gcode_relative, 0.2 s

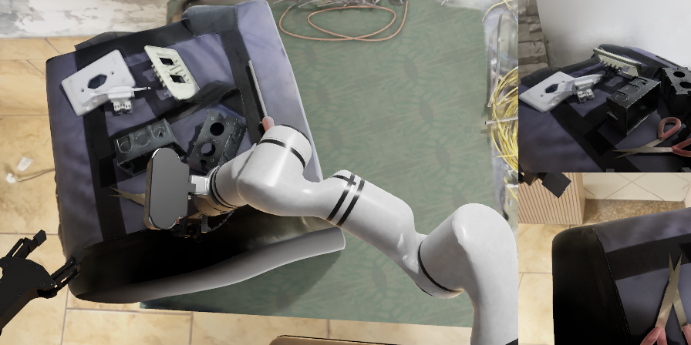R 309 272 380, -3 59 -81, 100 5 0, 41. L 238 418 473, 75 -31 -58, -38 -92 0, 62. Camera 156 0 1202, 25 17 -95, 4 -99 -16

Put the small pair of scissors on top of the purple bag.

T1 G91 G1 X-0.7 Y0.5 Z0.4 A-0.1 B-0.1 C-0.2 S44.1
